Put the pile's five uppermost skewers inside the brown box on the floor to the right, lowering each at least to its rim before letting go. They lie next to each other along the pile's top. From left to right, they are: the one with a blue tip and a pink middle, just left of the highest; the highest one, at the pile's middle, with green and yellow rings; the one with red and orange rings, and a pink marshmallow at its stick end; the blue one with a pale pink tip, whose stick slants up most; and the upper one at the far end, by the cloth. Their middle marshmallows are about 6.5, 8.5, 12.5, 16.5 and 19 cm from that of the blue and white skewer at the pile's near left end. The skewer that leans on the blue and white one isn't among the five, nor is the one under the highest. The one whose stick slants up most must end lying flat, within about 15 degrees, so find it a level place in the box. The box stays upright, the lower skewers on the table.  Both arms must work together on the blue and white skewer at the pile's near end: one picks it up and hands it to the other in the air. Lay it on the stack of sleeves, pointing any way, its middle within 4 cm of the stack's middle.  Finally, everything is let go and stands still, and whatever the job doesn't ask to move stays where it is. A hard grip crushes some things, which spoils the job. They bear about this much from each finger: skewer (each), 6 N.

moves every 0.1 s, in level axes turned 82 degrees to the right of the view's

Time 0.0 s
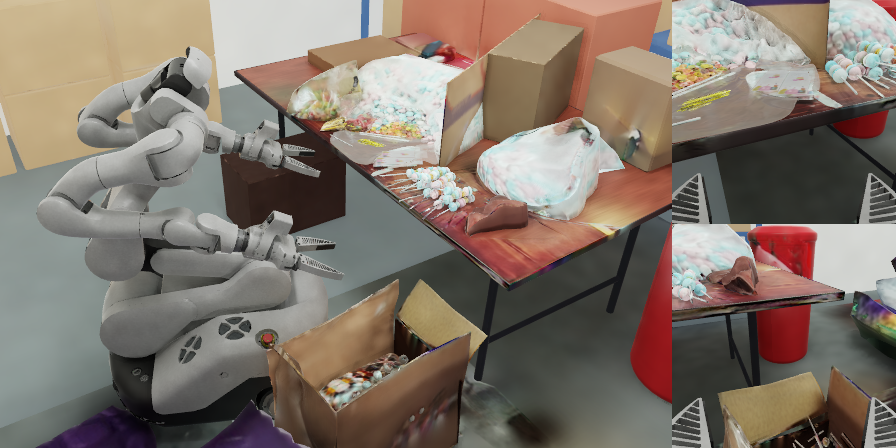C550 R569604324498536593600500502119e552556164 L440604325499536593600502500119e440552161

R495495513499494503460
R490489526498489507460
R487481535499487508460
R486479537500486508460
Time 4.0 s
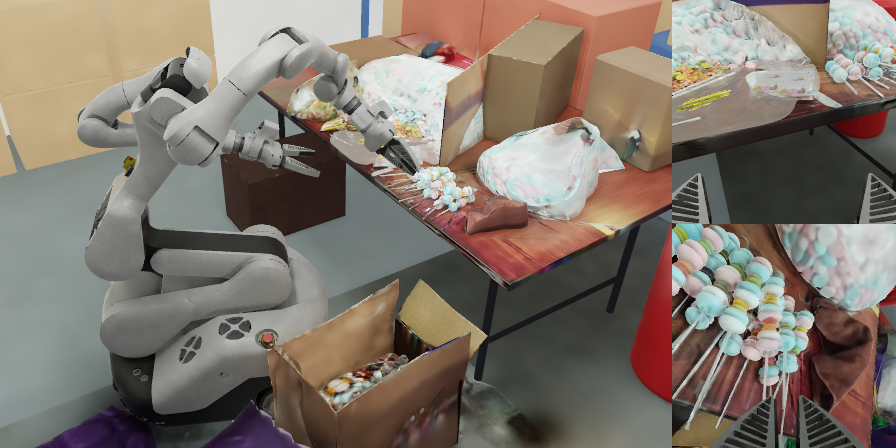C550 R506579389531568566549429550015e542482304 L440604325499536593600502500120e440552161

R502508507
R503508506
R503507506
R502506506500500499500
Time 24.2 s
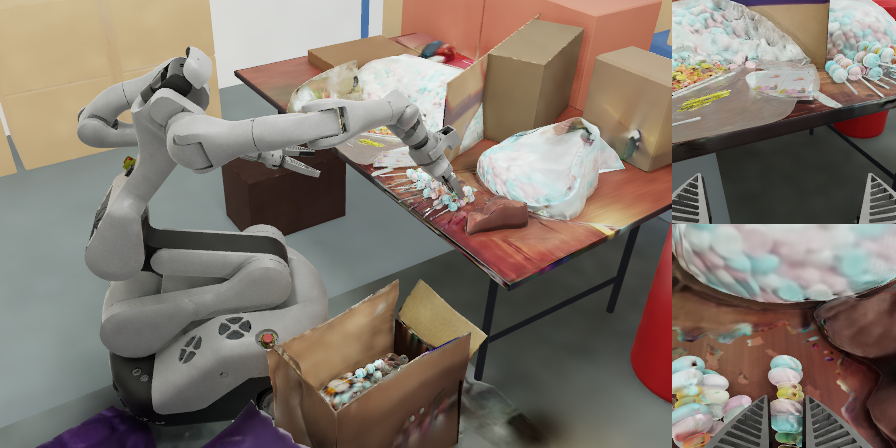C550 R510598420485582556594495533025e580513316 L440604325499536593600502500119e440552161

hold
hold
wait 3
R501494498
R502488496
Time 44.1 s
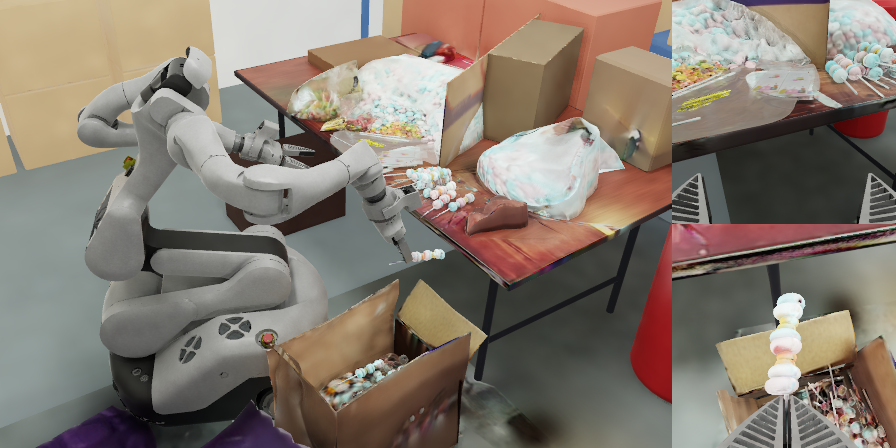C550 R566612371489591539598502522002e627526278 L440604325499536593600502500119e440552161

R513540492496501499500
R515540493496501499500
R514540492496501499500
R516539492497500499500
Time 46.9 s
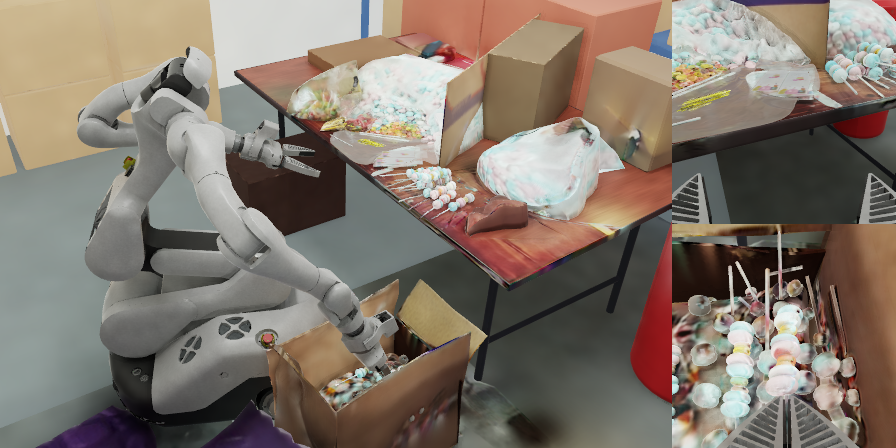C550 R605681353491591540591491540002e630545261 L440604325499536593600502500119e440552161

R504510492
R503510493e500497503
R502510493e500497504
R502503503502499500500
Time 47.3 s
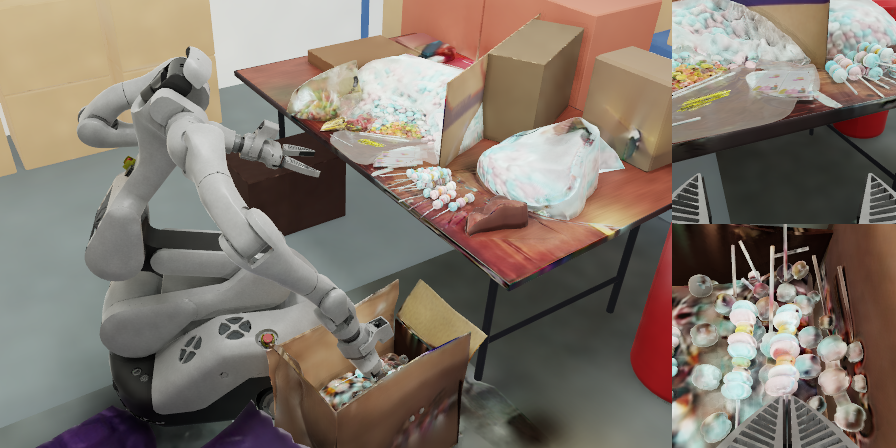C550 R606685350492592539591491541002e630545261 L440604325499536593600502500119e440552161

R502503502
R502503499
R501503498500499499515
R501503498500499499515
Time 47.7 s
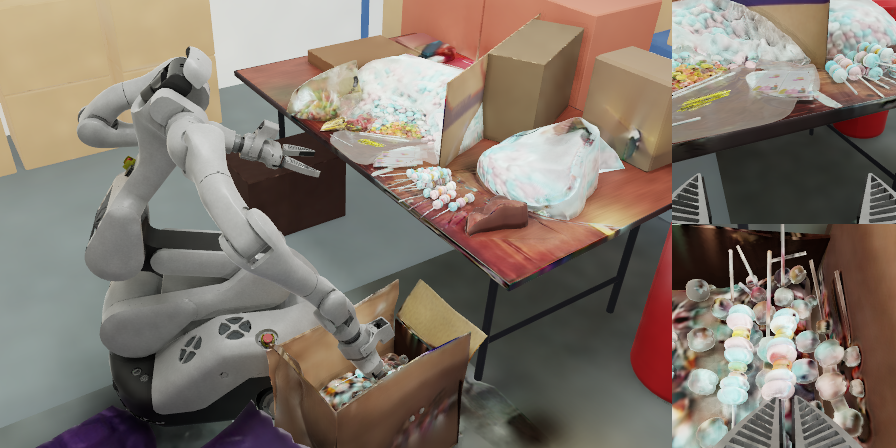C550 R606685351491591541591490541011e630545261 L440604325499536593600502500119e440552161

R501503498500499499509
R501502497
R501502497
R501502497
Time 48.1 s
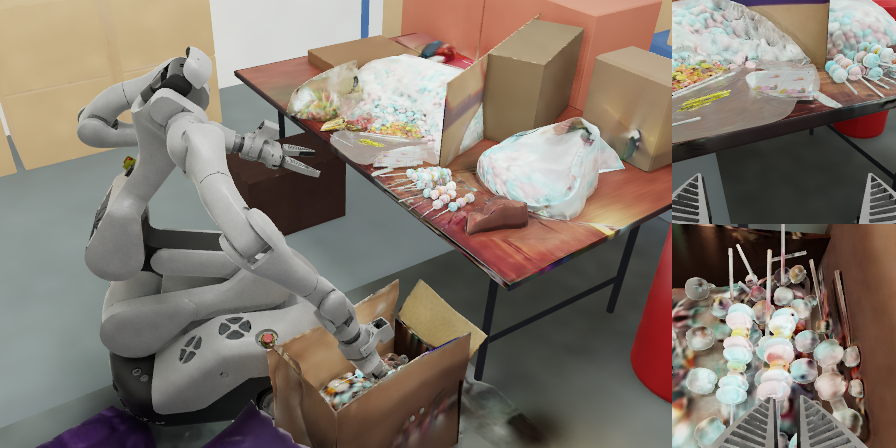C550 R606685351492591541590490542016e630545261 L440604325499536593600502500119e440552161

R500502498
R500501498
hold
hold
hold
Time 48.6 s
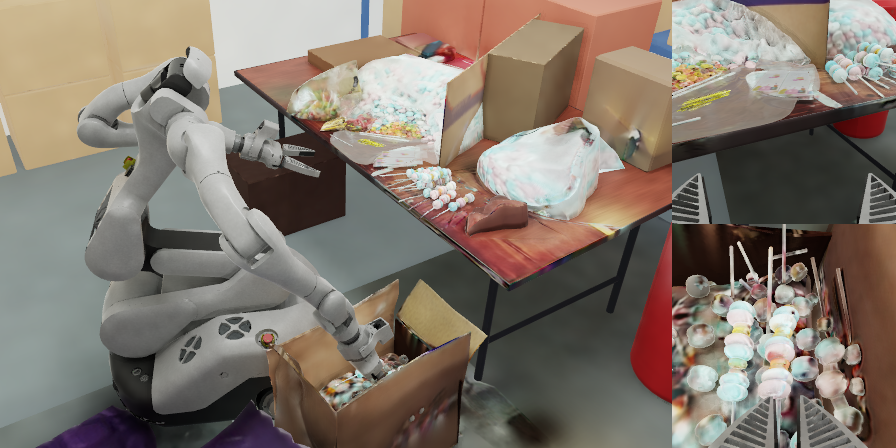C550 R606686350492591541590490542016e630545261 L440604325499536593600502500119e440552161

R494482501495506502500
R488464503491512504500
R477450517493511504500
R470450521495508502500
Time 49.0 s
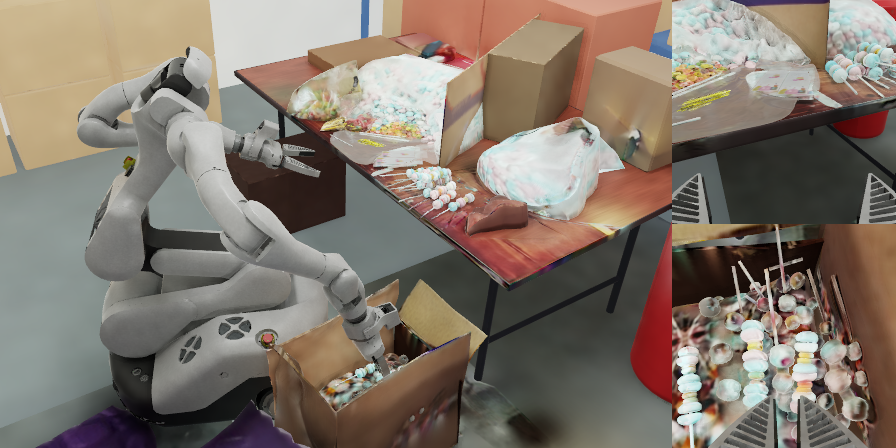C550 R600674351493595532595497530016e630541264 L440604325499536593600502500119e440552161

R464452523497506502500
R461454524498504502500
R462455523498503501500
R462454523498502501500
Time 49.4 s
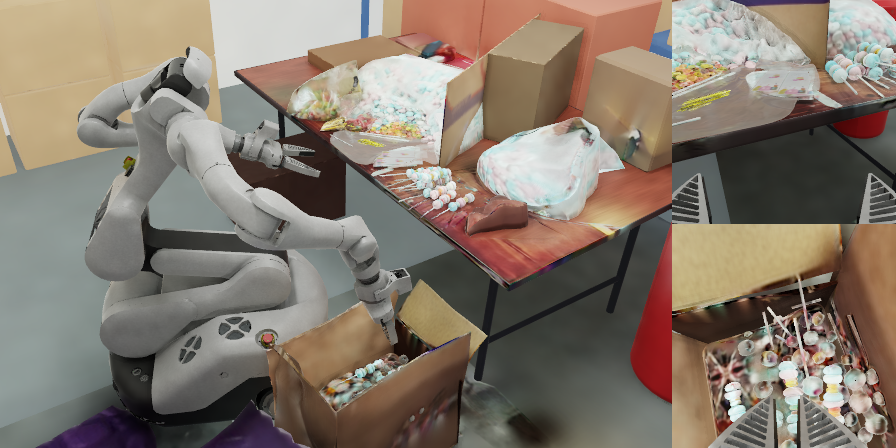C550 R586657358493596528597500523016e628536273 L440604325499536593600502500119e440552161

R463452524500502502500
R465452524501502502500
R466451523503501502500
R467449523504500502500e495492513
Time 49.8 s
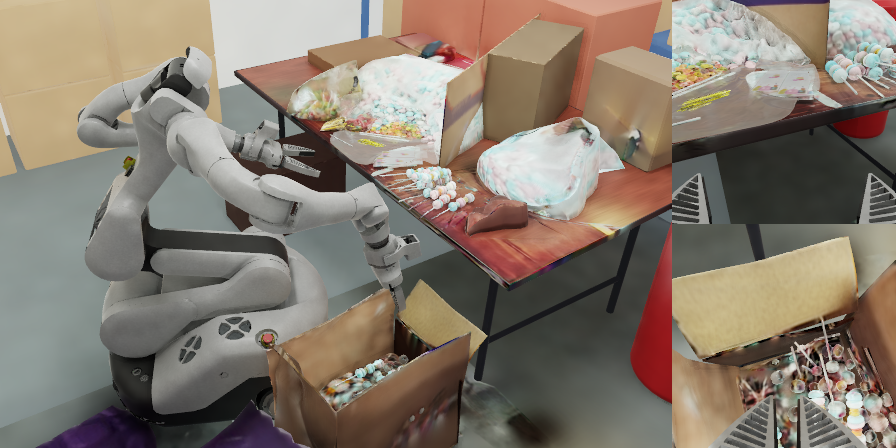C550 R573639367492595530598502520016e625532280 L440604325499536593600502500119e440552161

R468448522505500503500e496493509
R470454515505499503500
R471453515506499502500
R471447521508499503500
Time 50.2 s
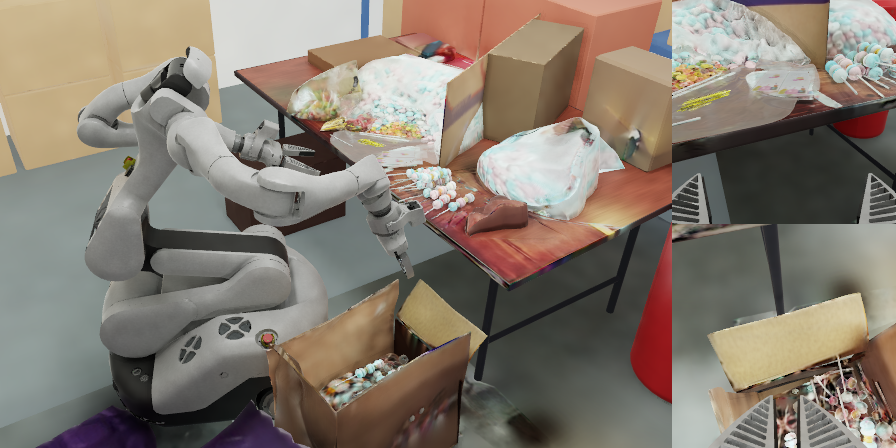C550 R564624372490593535598503520016e624529283 L440604325499536593600502500119e440552161

R469447521509498503500
R467448520508498503500
R462451518507497503500
R459453517507497503500
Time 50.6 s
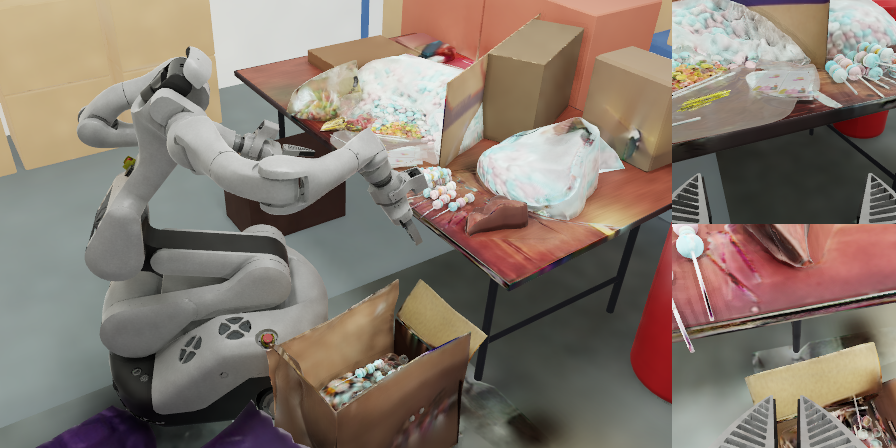C550 R550603380485588545597505523016e622523288 L440604325499536593600502500119e440552161

R458460513505497502500
R459465510504496502500
R462472509503496502500
R465477507502497502500
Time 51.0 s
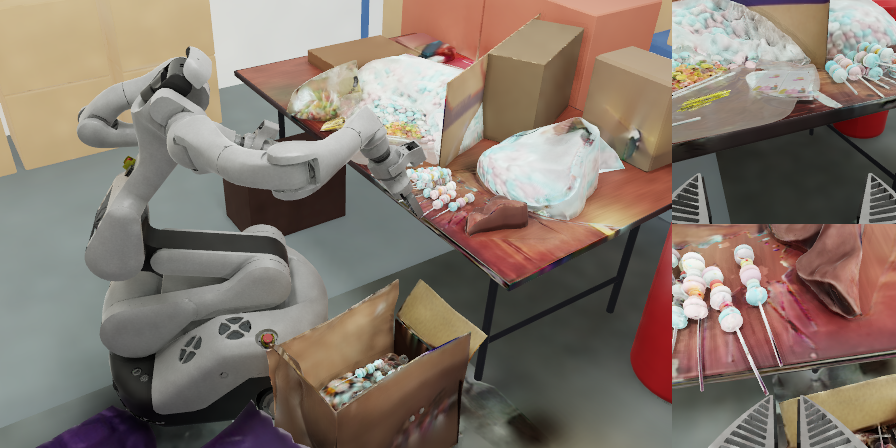C550 R535592383481586548596506528016e617518294 L440604325499536593600502500119e440552161

R465480506501497502500
R465481505501497502500
R464483504501497501500e482481515
R463485503501496501500e480480515
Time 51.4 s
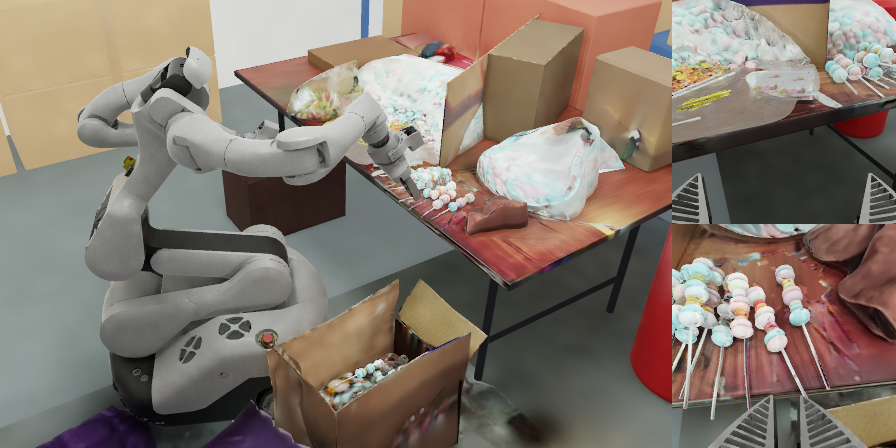C550 R522587385478585547594507532016e610514300 L440604325499536593600502500119e440552161

R462483503501496501500
R463485502500496501500
R463487502500496501500
R462487502500496502500
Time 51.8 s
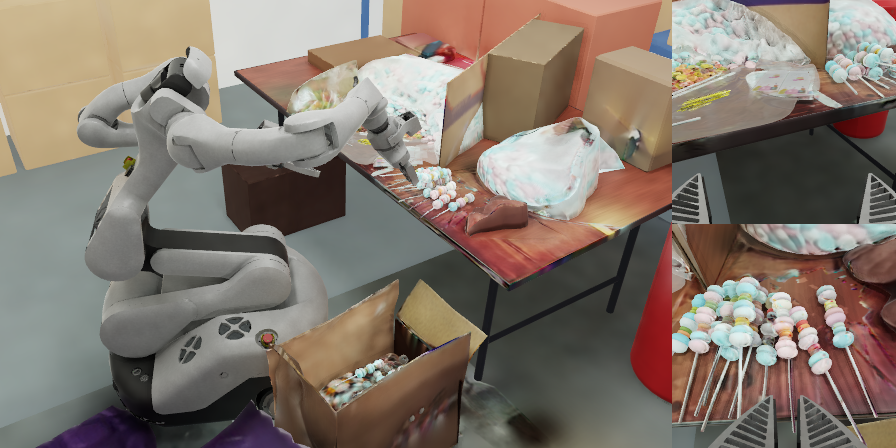C550 R511584386475585547593507536016e603510305 L440604325499536593600502500119e440552161

R475491500e486484506
R478496501e486485505
R478495506501498501500
R476497505
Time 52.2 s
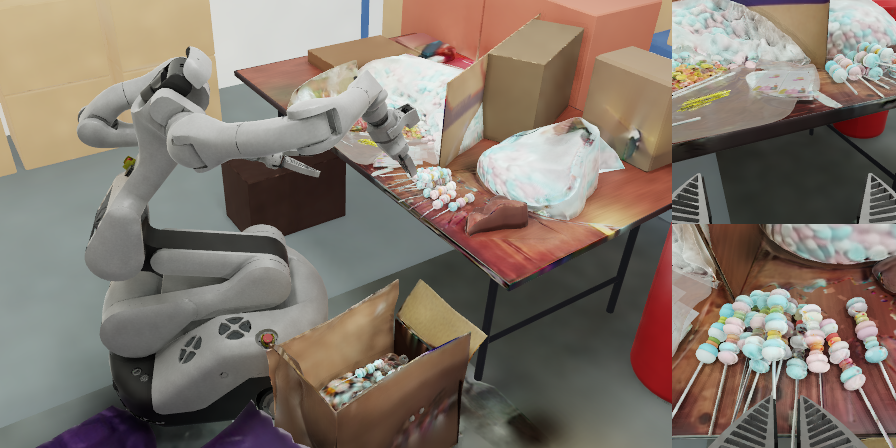C550 R500582387472584546591509539016e596506308 L440604325499536593600502500119e440552161

R486499503
R491504503
R493506505e494496502
R494507505e494495502
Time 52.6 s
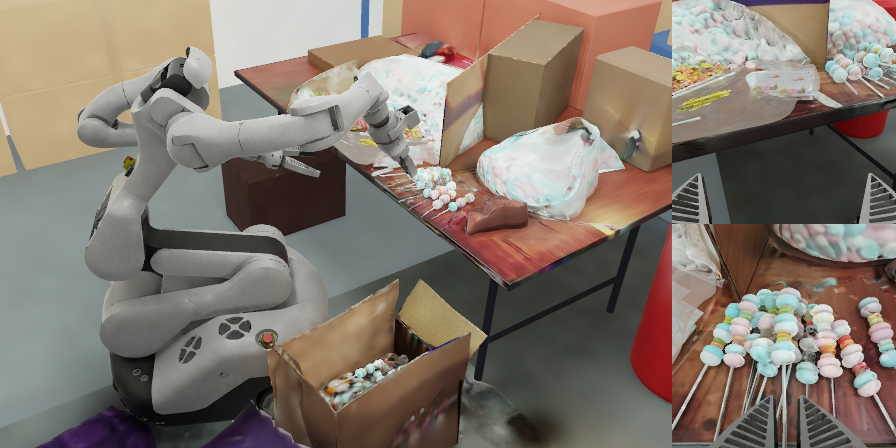C550 R497585387472585545591509540016e593506310 L440604325499536593600502500119e440552161

R495502506
R496500506
R497502505
R497504504
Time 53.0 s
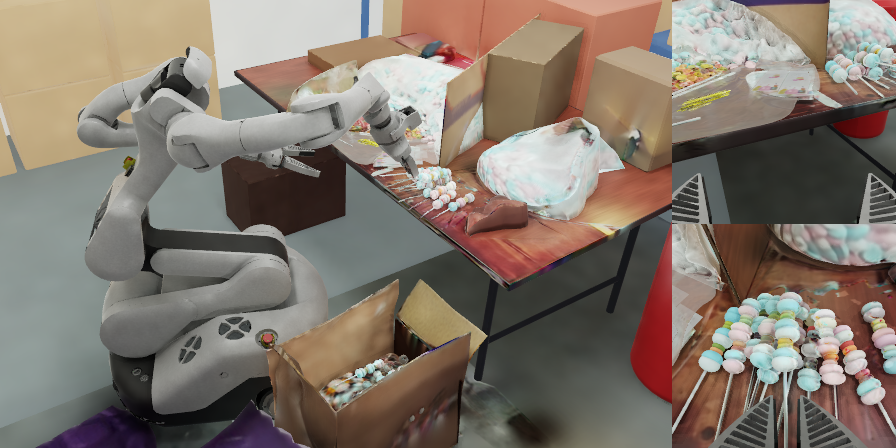C550 R496586389472584546591509540016e592506311 L440604325499536593600502500119e440552161

R497505503
R497505503
R498503502
R499501501
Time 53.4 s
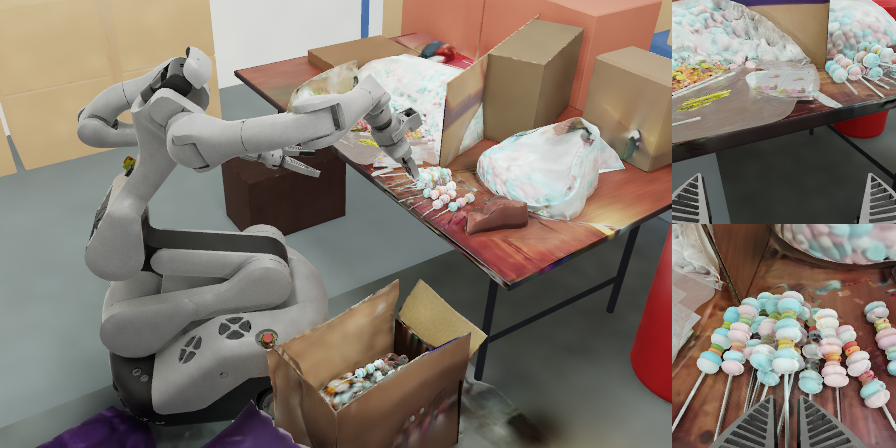C550 R495588390472584546591509540016e591506311 L440604325499536593600502500119e440552161

Re499495499
Re499495499
R498496501
R497496500
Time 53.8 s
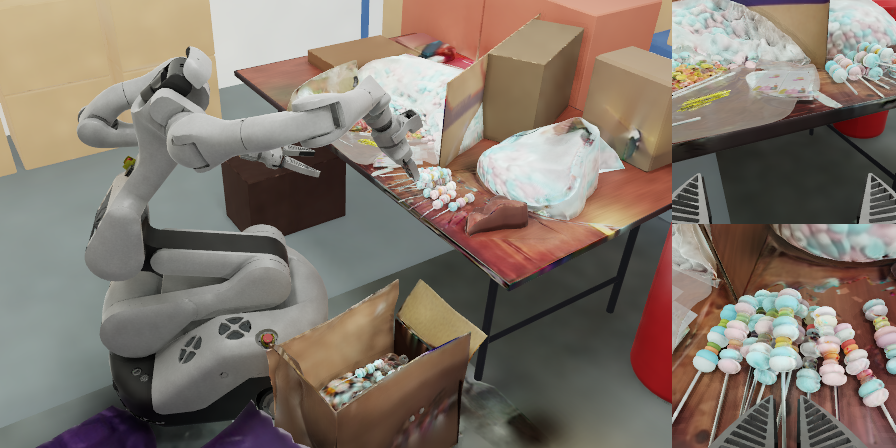C550 R496589390472585546591508540016e591506311 L440604325499536593600502500119e440552161

R497497500
R498498501
R499498501
hold
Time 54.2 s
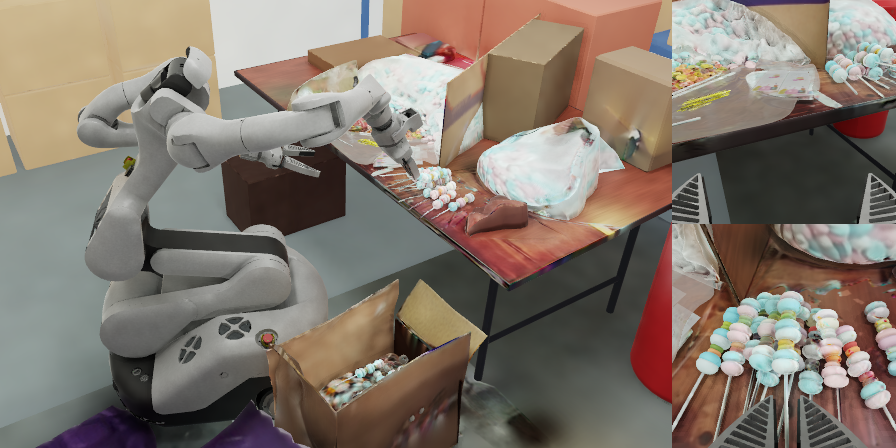C550 R495588390472584546591509540016e590505311 L440604325499536593600502500119e440552161

hold
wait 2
R497511505
R494521511500499500500
R496524511
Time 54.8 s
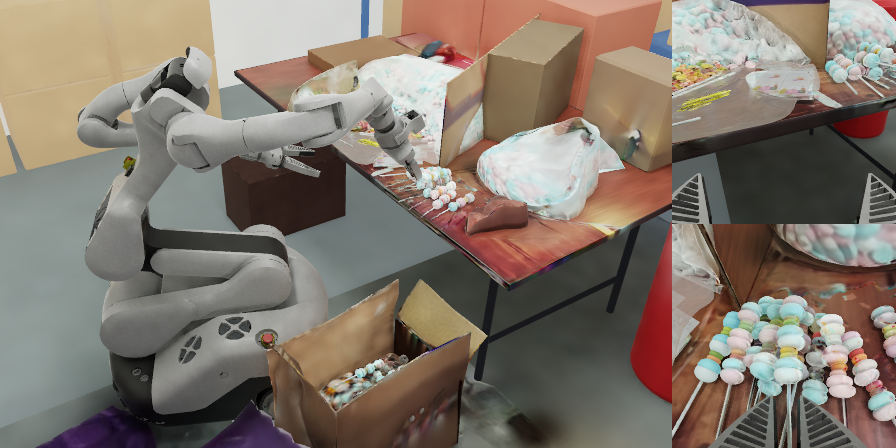C550 R493591393471584546591509541016e588507312 L440604325499536593600502500119e440552161

R497520507
R498515504
R499513503
R501510503
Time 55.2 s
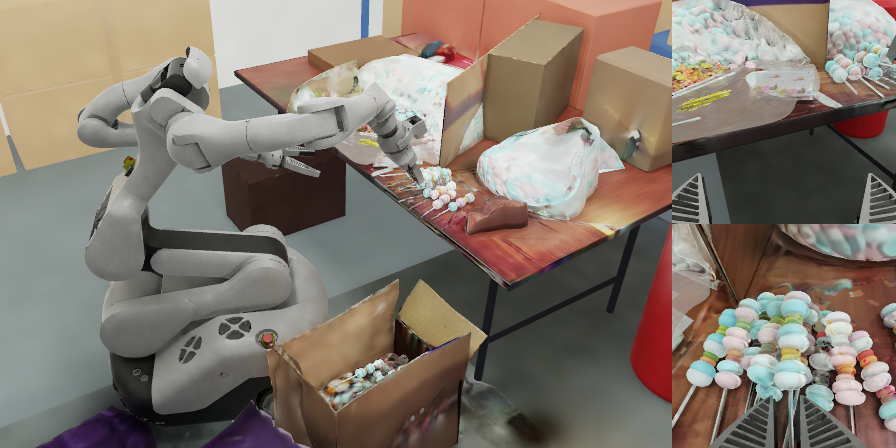C550 R492595395471584545591509541016e586510313 L440604325499536593600502500119e440552161

R501508503
R502506501500500499489
R502505500500500499489
R503505500
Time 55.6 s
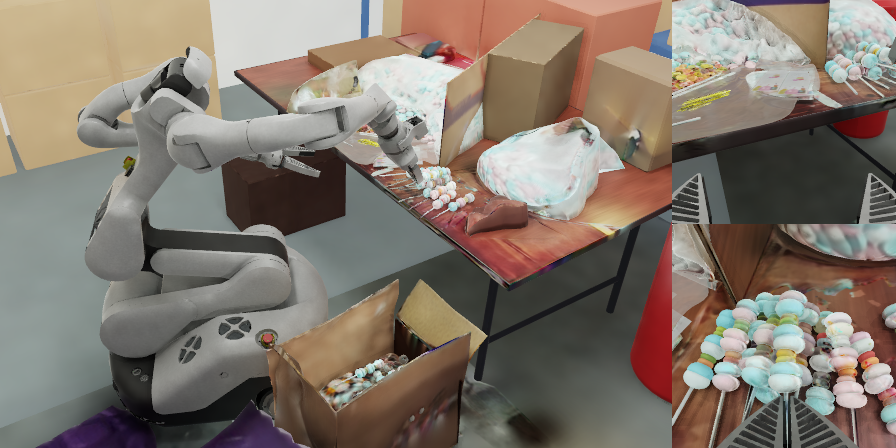C550 R491596395471584546591510541002e586510314 L440604325499536593600502500119e440552161

R503505500
R503505500
R502503500
R501502500
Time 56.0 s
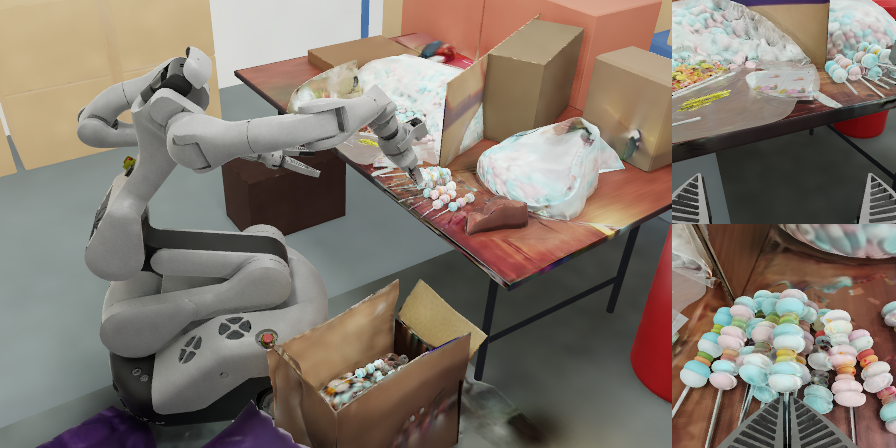C550 R492597395471584545591509541002e586510314 L440604325499536593600502500119e440552161

hold
R501495499
R500489498
R500479496
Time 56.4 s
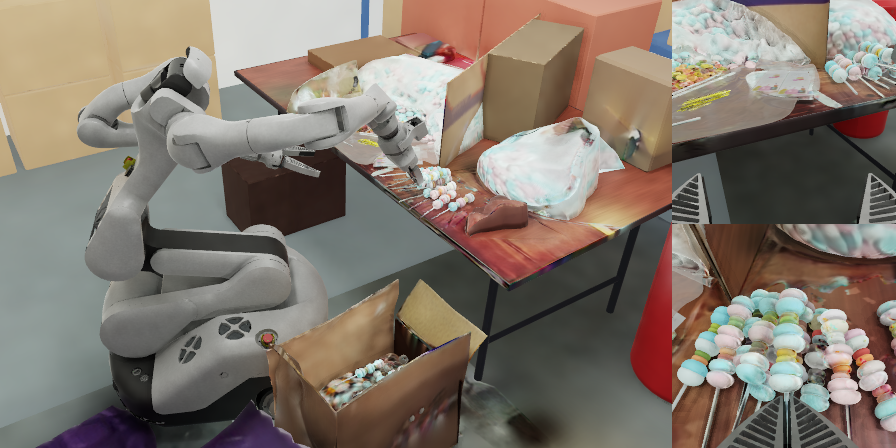C550 R493595395472585545591508541002e586510313 L440604325499536593600502500119e440552161

R498471494e503492498
R497466494e503491497
R499469493
R498479496
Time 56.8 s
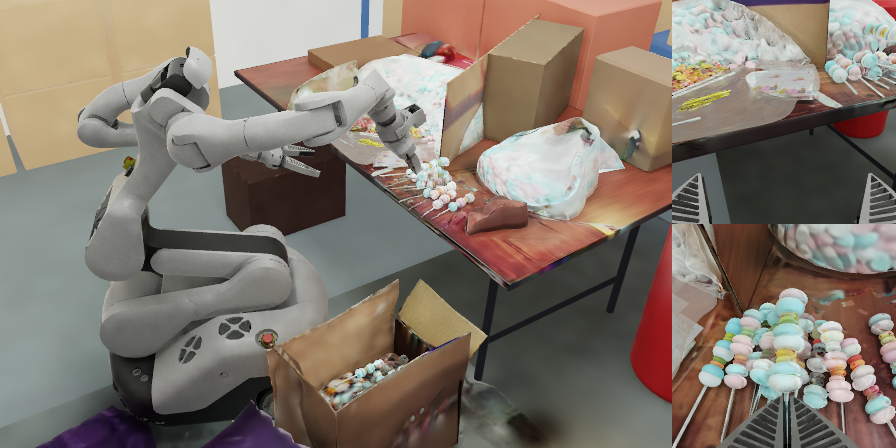C550 R493586393472585545591508540002e587507313 L440604325499536593600502500119e440552161

R497488499
R497495499
R497495499
R497495499
R498496499
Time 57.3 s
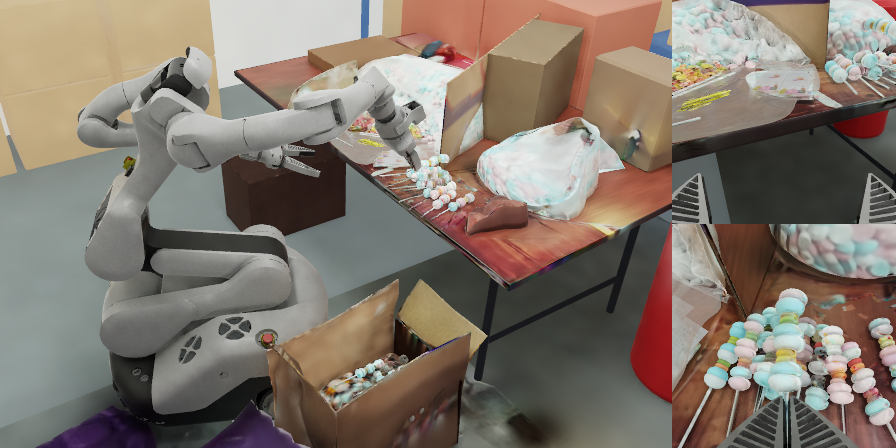C550 R493584393472584546591508541002e587505312 L440604325499536593600502500119e440552161

R499498500
hold
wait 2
R514499496
R528500492500502499500
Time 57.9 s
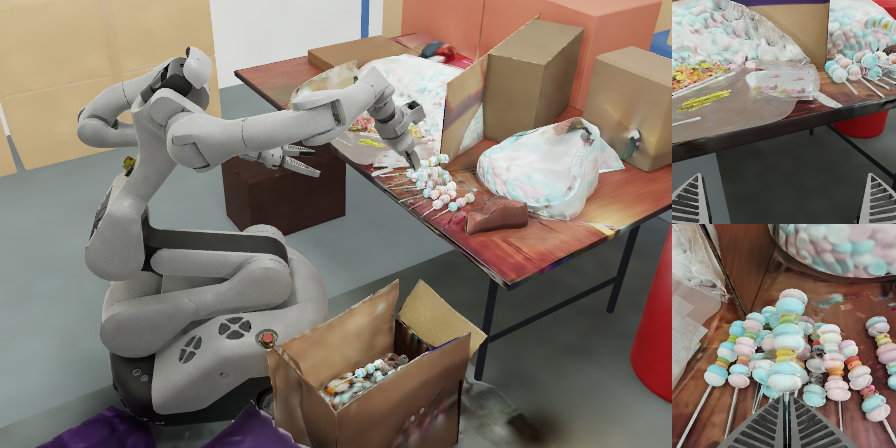C550 R495583391472584545591509541002e589505311 L440604325499536593600502500119e440552161

R536501491500503498500
R538502492500503498500
R537501492500503499500
R538502492500504498500
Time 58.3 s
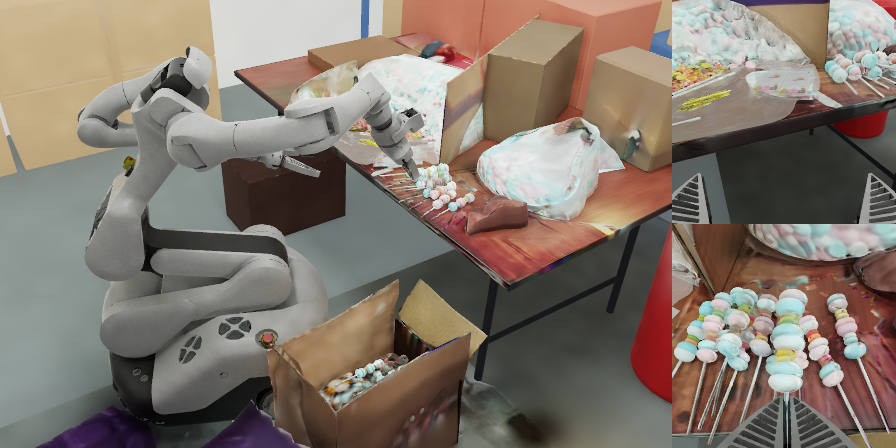C550 R509583388475585546593507537002e600505306 L440604325499536593600502500119e440552161

R539502492500504498500
R537501492500503499500
R538501492500503498500
R539502491500503498500
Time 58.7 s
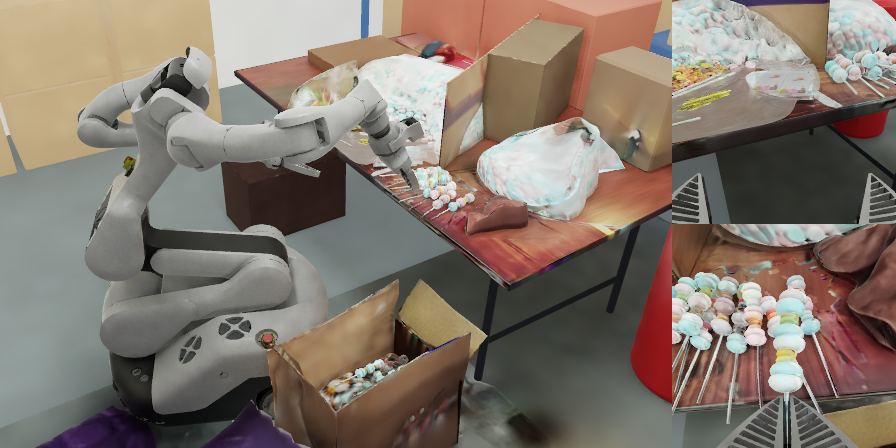C550 R523583384478586547594506533002e609505300 L440604325499536593600502500119e440552161

R538502491501503498500
R538503491500503498500e521498478
R537505491500503498500e519499479
R535503492501502498500
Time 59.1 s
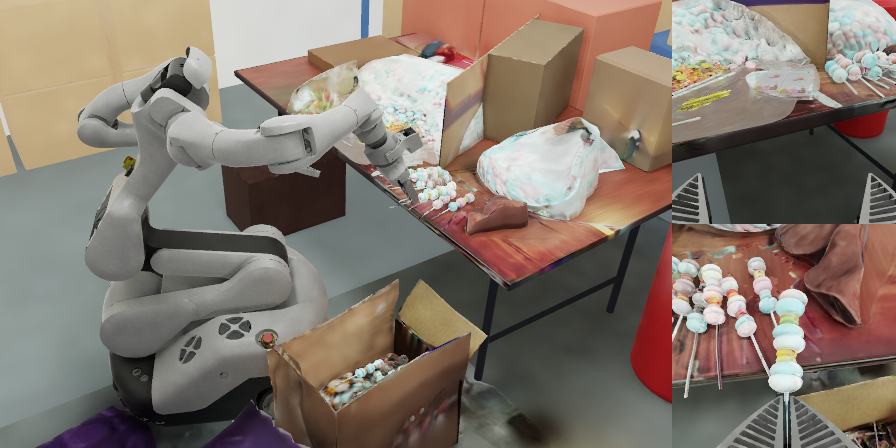C550 R537585380482586547596504529002e617506292 L440604325499536593600502500119e440552161

R535508490500502498500
R536512490499503498500
R535515490498503499500
R533518490498503499500
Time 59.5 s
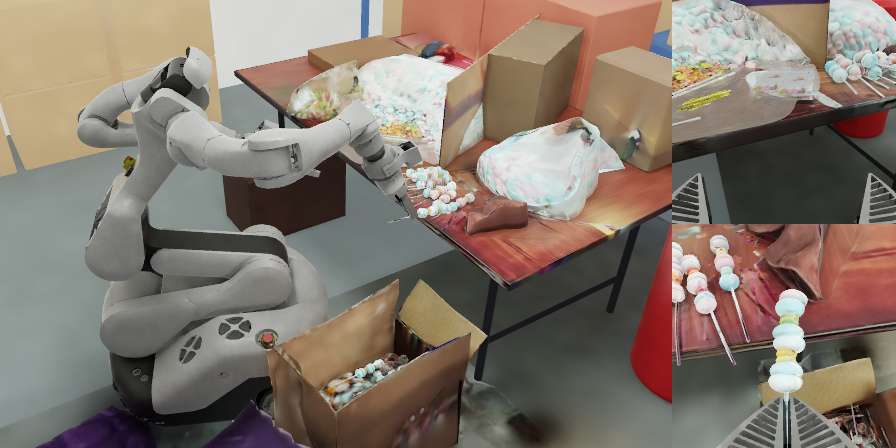C550 R550589377486587547597502526002e623509284 L440604325499536593600502500119e440552161

R530522490498502499500
R528525490497502498500
R525530489496502498500e507509489
R522533489496502499500
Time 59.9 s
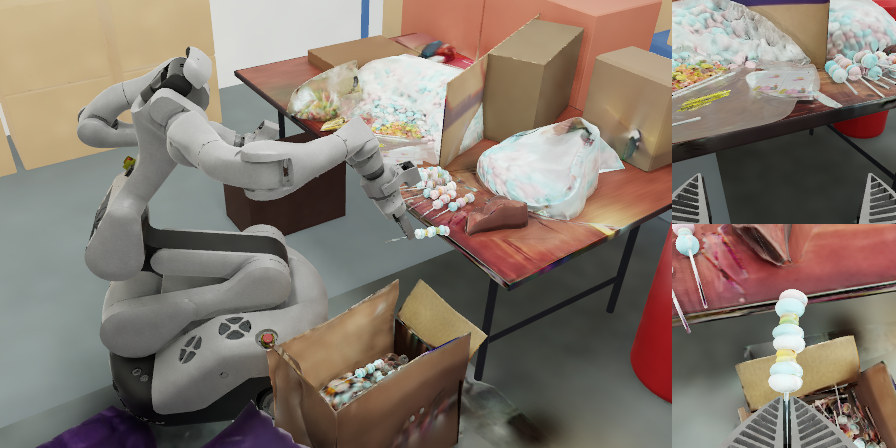C550 R560598373488589544597501523002e626513280 L440604325499536593600502500119e440552161

R519532492497501499500
R517535493496501499500
R515539492495501499500
R513540492495501499500
